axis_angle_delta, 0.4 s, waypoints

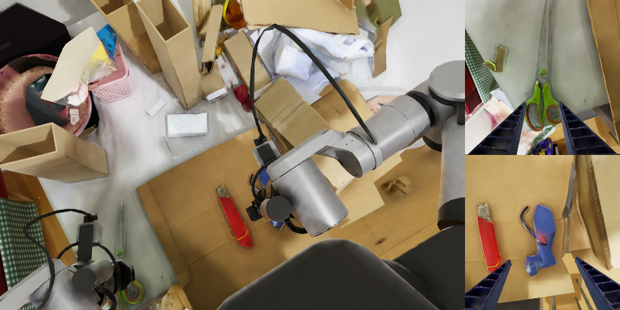R 214 -144 96, 13 -1 -99, -9 -100 0, 95. L 265 235 61, 12 -6 -99, -39 -92 0, 49. Camera 186 -10 989, 17 -11 -98, -52 -85 0

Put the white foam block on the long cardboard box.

right position: 0.1 0.1 0.9; rotation: -0.03 -1.00 0.09 0.5; gripper: 10.3
left position: 0.0 0.0 0.0; rotation: 0.14 -0.01 0.99 0.1; gripper: 5.0
